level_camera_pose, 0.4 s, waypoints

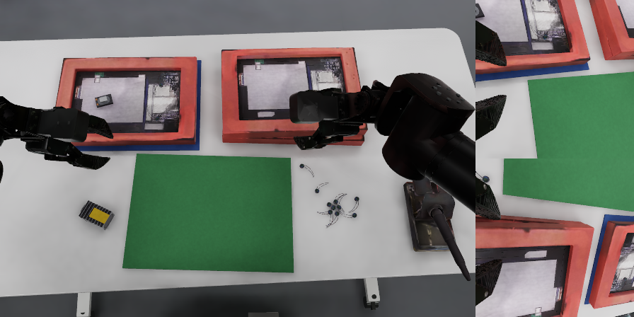R 137 801 420, -41 86 31, -3 -35 94, 54. L -253 800 362, 46 87 19, -11 26 -96, 40. Camera 859, 2 92 39, 100 -2 0
R534700355459586531497465594054 L437700340546587519489526404040

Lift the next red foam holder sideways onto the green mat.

R534703355458586530496466594013 L421704318543589485461504408052
